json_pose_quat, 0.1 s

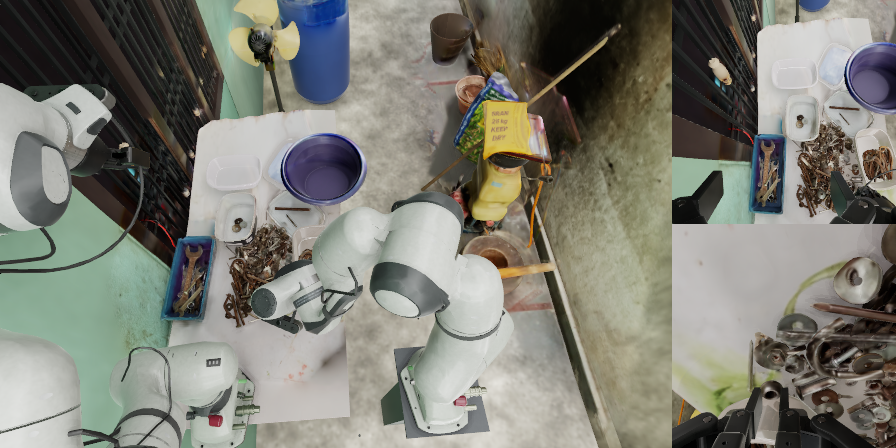R 271 51 43, 38 -19 -90, 46 89 0, 18. L 344 350 616, 45 -1 -89, -4 -100 -1, 88. Camera -141 -42 1197, 49 -2 -87, -7 -100 -2
{"right": {"position": [0.271, 0.051, 0.043], "rotation": [0.215, 0.230, 0.948, -0.050], "gripper": 0.018}, "left": {"position": [0.344, 0.350, 0.616], "rotation": [0.001, -0.972, 0.020, -0.232], "gripper": 0.088}}

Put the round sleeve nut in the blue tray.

{"right": {"position": [0.257, 0.056, 0.076], "rotation": [0.171, 0.231, 0.957, -0.045], "gripper": 0.000}, "left": {"position": [0.344, 0.351, 0.616]}}
